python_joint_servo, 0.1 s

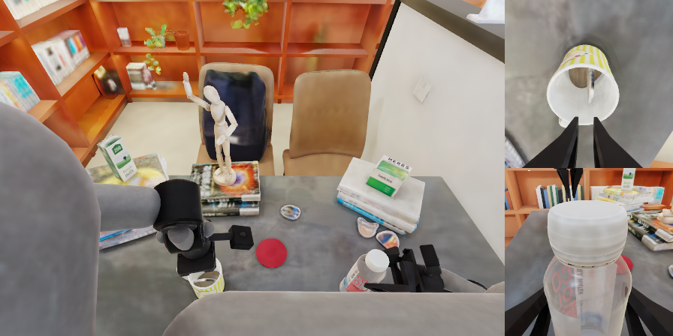R joints 45 64 12 -109 44 -38 -77, 281 -196 125, 16 98 -8, 99 -16 1, 57. L joints -52 64 -88 -134 19 65 -19, 287 166 144, 0 0 -100, -98 -18 0, 12. Torso joints 699. Base. Camera 65 60 675, 69 0 -72, 1 -100 1
right.servo_j([0.784, 1.121, 0.209, -1.897, 0.767, -0.668, -1.349])
right.gripper.move(0.057)
left.servo_j([-0.900, 1.118, -1.534, -2.337, 0.339, 1.142, -0.337])
left.gripper.move(0.012)
torso.move(0.699)
base.move(0.000, 0.000, 0.000)

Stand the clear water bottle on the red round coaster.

right.servo_j([0.785, 1.121, 0.210, -1.897, 0.767, -0.666, -1.349])
right.gripper.move(0.046)
left.servo_j([-0.902, 1.117, -1.534, -2.337, 0.339, 1.141, -0.337])
